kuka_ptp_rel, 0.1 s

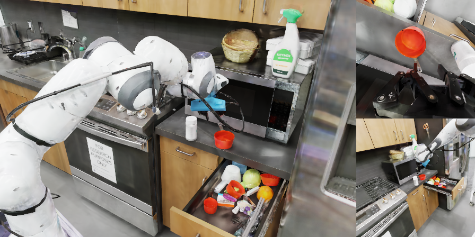R joints -32 46 35 -87 -33 144 -12, 794 -47 126, 36 1 -93, -40 90 -15, 52. Camera -156 -636 736, 67 56 -48, 64 -77 0

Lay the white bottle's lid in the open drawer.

PTP_REL {A1 1.59, A2 -0.83, A3 -0.40, A4 -0.07, A5 1.25, A6 -1.85, A7 5.09}
GRIP(77.6)
